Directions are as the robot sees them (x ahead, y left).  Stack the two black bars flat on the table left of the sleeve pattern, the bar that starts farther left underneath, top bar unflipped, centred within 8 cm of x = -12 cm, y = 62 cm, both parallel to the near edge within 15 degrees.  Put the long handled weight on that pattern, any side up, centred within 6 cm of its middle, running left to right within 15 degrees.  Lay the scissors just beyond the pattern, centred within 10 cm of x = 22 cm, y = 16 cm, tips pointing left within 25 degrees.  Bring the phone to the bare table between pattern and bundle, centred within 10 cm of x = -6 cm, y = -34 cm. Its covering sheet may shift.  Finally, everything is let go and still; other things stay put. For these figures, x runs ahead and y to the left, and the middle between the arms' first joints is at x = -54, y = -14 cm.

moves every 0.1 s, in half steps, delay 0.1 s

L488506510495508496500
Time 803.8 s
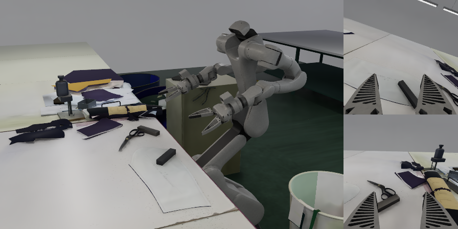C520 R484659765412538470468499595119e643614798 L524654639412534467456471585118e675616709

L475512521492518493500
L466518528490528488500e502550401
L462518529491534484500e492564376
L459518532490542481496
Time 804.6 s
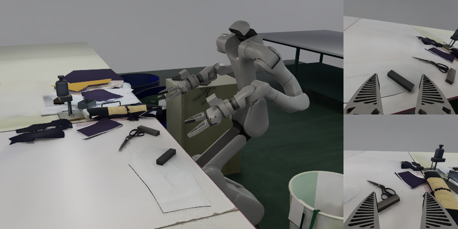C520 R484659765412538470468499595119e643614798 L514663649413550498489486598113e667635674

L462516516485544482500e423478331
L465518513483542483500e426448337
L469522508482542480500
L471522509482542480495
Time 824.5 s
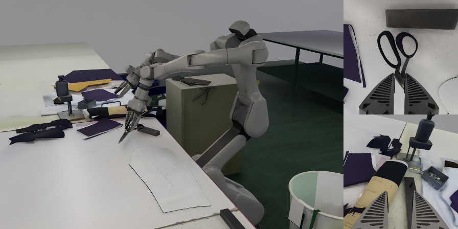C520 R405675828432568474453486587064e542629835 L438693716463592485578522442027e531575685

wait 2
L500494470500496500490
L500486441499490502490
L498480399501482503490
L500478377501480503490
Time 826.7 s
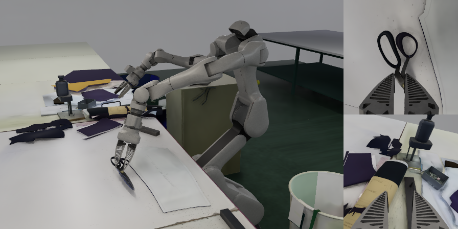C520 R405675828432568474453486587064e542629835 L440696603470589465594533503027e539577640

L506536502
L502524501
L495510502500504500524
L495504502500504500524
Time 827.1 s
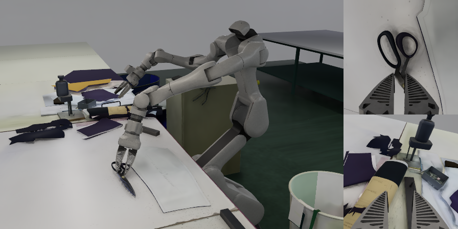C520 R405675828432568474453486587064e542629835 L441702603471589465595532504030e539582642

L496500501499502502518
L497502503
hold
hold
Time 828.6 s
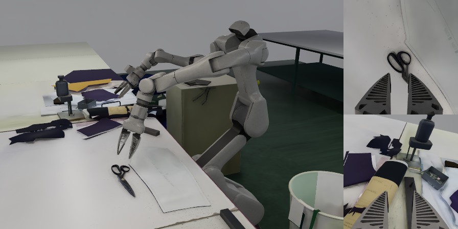C520 R405675828432568474453486587064e542629835 L444688623465590474592528472050e546568631

L516494612496554494506e510488489
L516494612496552494500e507494494
L525502613496552492505
L525504611494552493500
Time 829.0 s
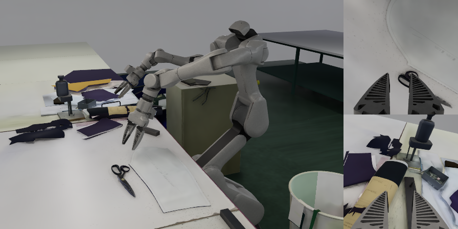C520 R405675828432568474453486587064e542629835 L447686643461591485578524443055e548565629

L519498616493552495500
L518496619493554495500
L519498618492554497505
L521498616494554498505e482498525
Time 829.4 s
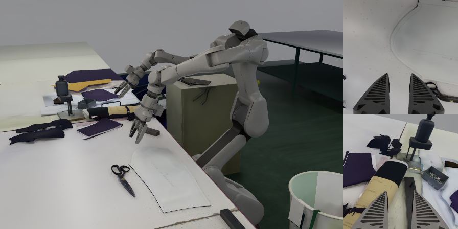C520 R405675828432568474453486587064e542629835 L451687668461592496549517415058e546562633

L521498616494554498505e481502529
L523504617492552497500
L523504619492552497505
L520500620492554499500
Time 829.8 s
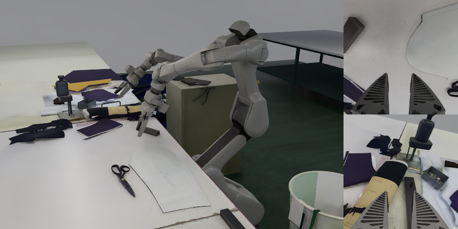C520 R405675828432568474453486587064e542629835 L455687690462592506514513402063e541562639

L519504616491554501505
L521510616493554502500e473510556
L521522616493552502500e474520561
L528538615493552502500
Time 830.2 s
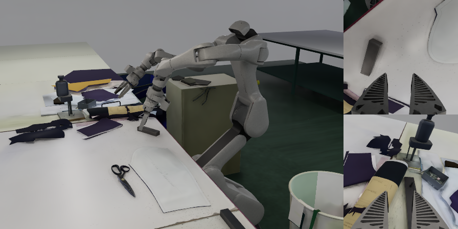C520 R405675828432568474453486587064e542629835 L458688713465592515476507403067e536562651

L526540610493548502505
L524542598494544500505
L519534577496534501500
L517526559497526501500
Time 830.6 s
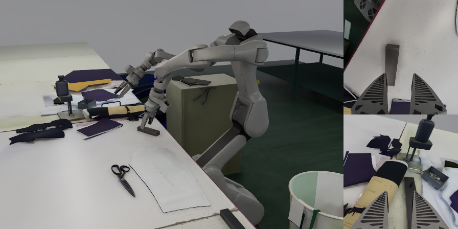C520 R405675828432568474453486587064e542629835 L461695733469593522447503416070e532565664

L510516531497514501500
L507508511
hold
hold
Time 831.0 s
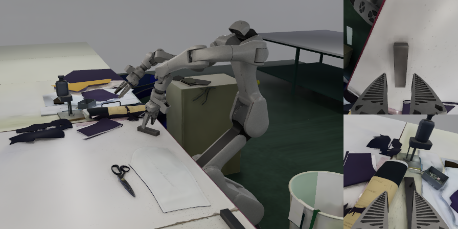C520 R405675828432568474453486587064e542629835 L462698739471593524439502421070e531567670

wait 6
L498510499
L496520499
L499522502
L500520506
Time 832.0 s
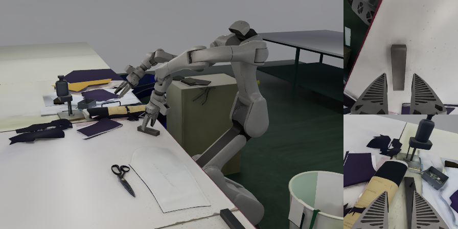C520 R405675828432568474453486587064e542629835 L462701738471593523439500420070e531568670

L500520506
L500520506
L500514506
L500508506
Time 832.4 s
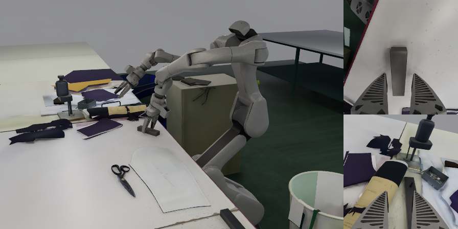C520 R405675828432568474453486587064e542629835 L462705738471593523439500420070e531571671

L498502506
L498500506
L499500504
L501498504
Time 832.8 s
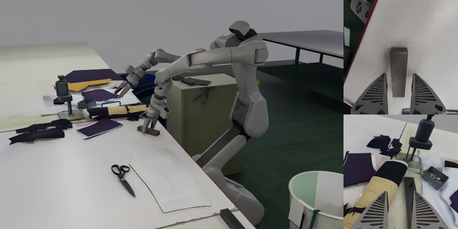C520 R405675828432568474453486587064e542629835 L462706738471593523439501420070e530572672

L501498504
hold
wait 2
L499500502501500498460
L499500502501500498460
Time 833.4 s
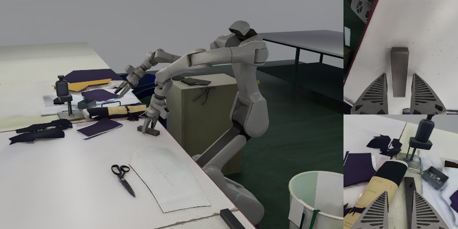C520 R405675828432568474453486587064e542629835 L462706739471593523439501421070e530572671

L500500500500500500460
L501500498500500500462
L501500498500500500462
L500500500500500500462
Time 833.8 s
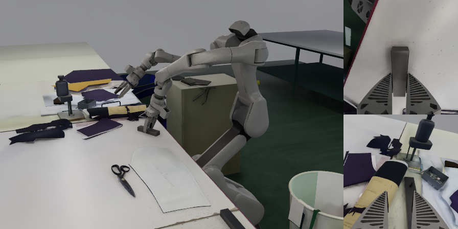C520 R405675828432568474453486587064e542629835 L462705739471593524439502421039e530572671

L500488500
L498478499
L496466501
L493460502
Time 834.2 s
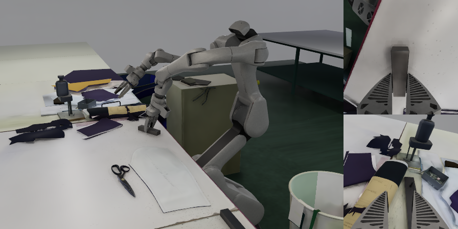C520 R405675828432568474453486587064e542629835 L463704739472593524439502421039e531570671

L496452501
L494446500
L492462499
L492482499
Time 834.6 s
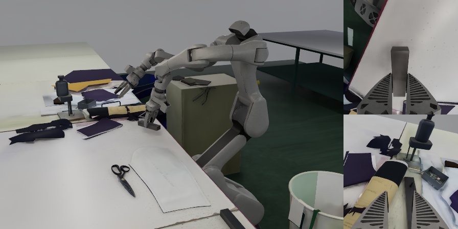C520 R405675828432568474453486587064e542629835 L463696739472593524439502421039e531566669

L497494501
L497494503
L497494503
L495494502
L495494502
L496496501
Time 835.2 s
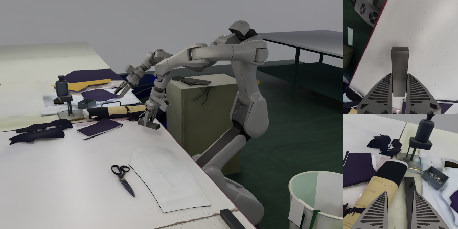C520 R405675828432568474453486587064e542629835 L462695739472593524439502421039e531565669

hold
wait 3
L495488473500492500490
L490478445500486500490
L483470407499478502490
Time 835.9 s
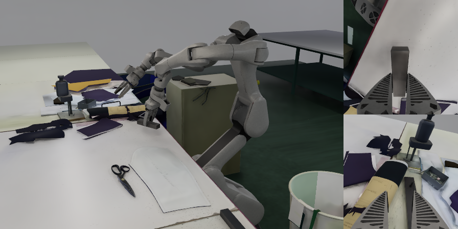C520 R405675828432568474453486587064e542629835 L462693735471593523442502419039e532563666

L482464387500470500490
L480466367500464500490
L482468357499462502490
L489482349499462502490e539500406
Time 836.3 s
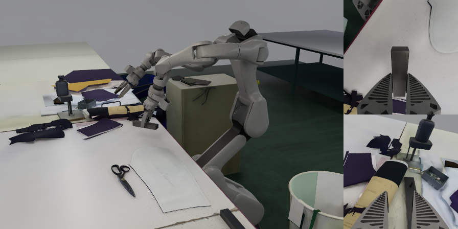C520 R405675828432568474453486587064e542629835 L459687713467593516461502408039e536560652

L494490349500460500490e543510411
L502500349501458498490
L507504352500458500490
L512506351500458500490
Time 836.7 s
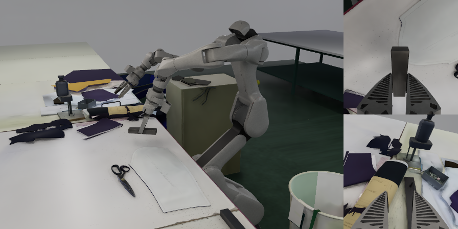C520 R405675828432568474453486587064e542629835 L458684683463593506488502401039e545560635

L514502352500458500490
L518500351500458500490e557520438
L524500353500458500490e558524440
L538510354501456498490
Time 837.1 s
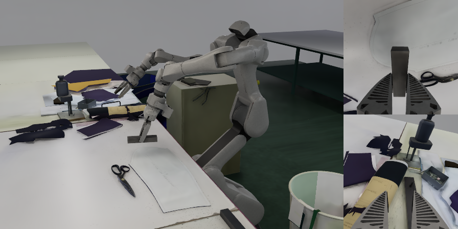C520 R405675828432568474453486587064e542629835 L461684654463593495517502402039e555561623

L544512356501456498490
L544506356500456500490
L550506357498456499490
L556504363498456499490
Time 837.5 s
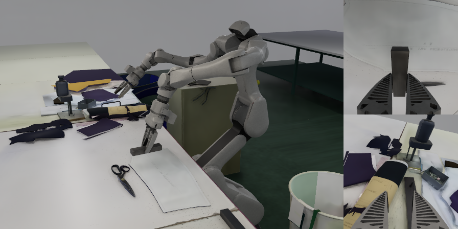C520 R405675828432568474453486587064e542629835 L469685625466593484547502412039e566564614

L558502364500456500490e558518470
L564502366500456500490e559520473
L575512365501456498490
L583512371501456496490
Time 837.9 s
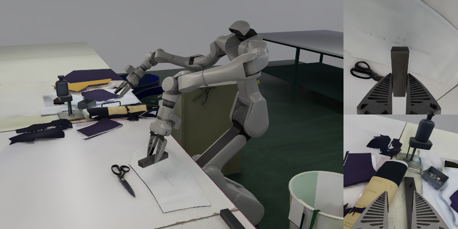C520 R405675828432568474453486587064e542629835 L481684599472593474571502430039e577566609

L579504371500456500490
L586504376498456499490
L591506378499456497490
L596506382501458498490
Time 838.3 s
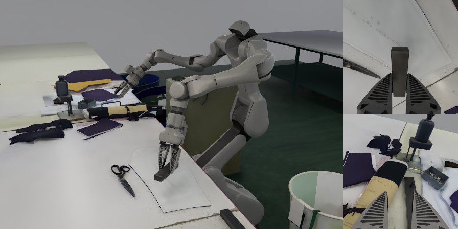C520 R405675828432568474453486587064e542629835 L497685574482593468589502455039e587567606

L599504385500458500490
L606506390498458499490
L607506392499458497490
L612506396501460498490
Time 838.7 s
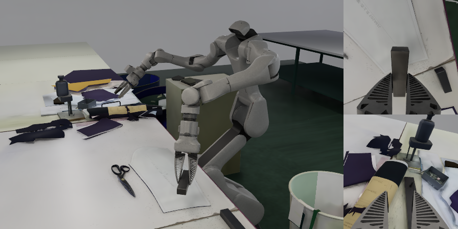C520 R405675828432568474453486587064e542629835 L516685552492593464599502483039e594567604

L614504399501460498490
L619506403501460498490
L617504407499460497490
L614510414499464497490
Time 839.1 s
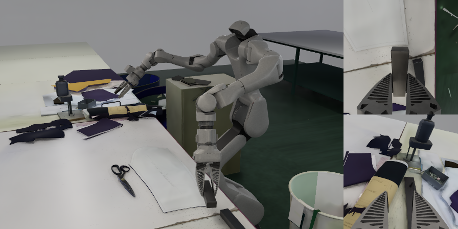C520 R405675828432568474453486587064e542629835 L537685532502593463599502512039e598568604

L612514422501466498490
L579540446500478500490
L547562470498488499490
L517560494
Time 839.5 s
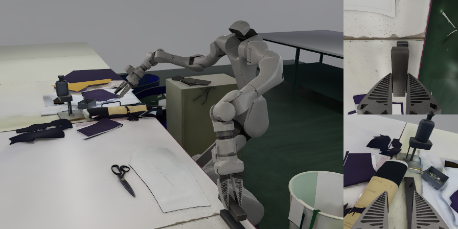C520 R405675828432568474453486587064e542629835 L555690519509593464595503532039e598570604

L510544497
L502528501
L504520501
L504512501
